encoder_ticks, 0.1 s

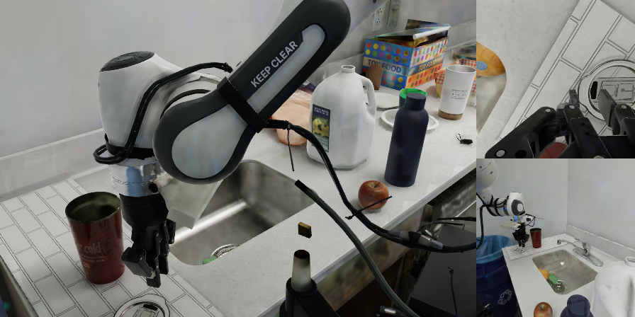R joints 25 27 11 -107 -5 132 20, 517 363 64, -3 0 -100, -32 95 1, 27. Camera 116 714 550, 50 -72 -47, -82 -57 0
2331,2360,2168,833,1988,3555,2272,27

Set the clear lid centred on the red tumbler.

2338,2373,2160,844,1972,3567,2264,27
